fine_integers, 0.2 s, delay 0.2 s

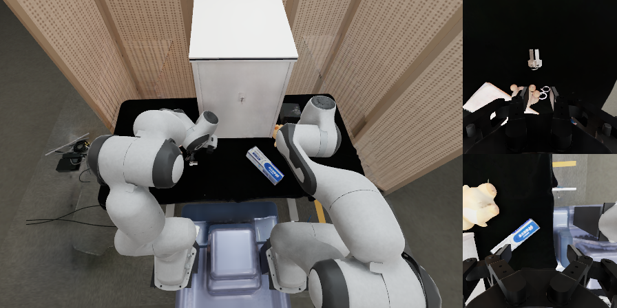R 332 -249 298, 0 0 -100, -100 0 0, 85. L 441 229 103, -2 40 -92, -100 0 2, 34. Camera -146 19 1122, 51 -1 -86, 2 -100 2
33241,-24902,29842,-22211,22199,-11,8492,44141,22878,10278,-19990,20070,4350,3385

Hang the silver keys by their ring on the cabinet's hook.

33241,-24902,29842,-22211,22199,-10,8492,45258,22645,6314,-19989,19824,4284,3368
